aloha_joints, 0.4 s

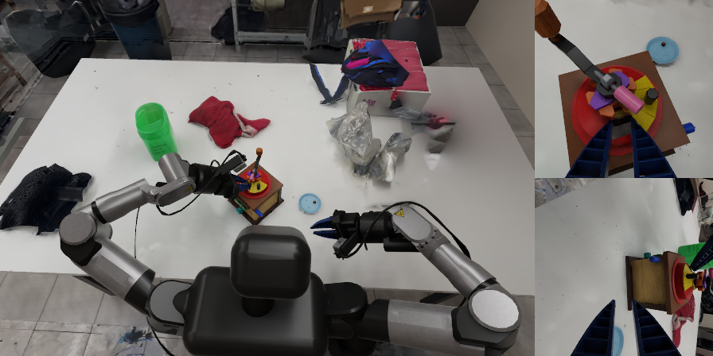R joints -66 -126 66 -131 12 -46 -66, 271 -167 157, 17 79 -59, 46 46 76, 18. L joints -95 86 -68 -116 -71 -47 -86, 421 77 169, 37 -60 -71, -85 -53 0, 19. Camera -130 -32 1051, 55 3 -83, 5 -100 0
[-1.651, 1.502, -1.192, -2.032, -1.235, -0.825, -1.504, 0.19, -1.145, -2.194, 1.146, -2.290, 0.205, -0.811, -1.155, 0.17]

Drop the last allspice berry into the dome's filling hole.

[-1.685, 1.572, -1.136, -2.034, -1.136, -0.906, -1.414, 0.19, -1.145, -2.194, 1.146, -2.290, 0.205, -0.811, -1.155, 0.17]
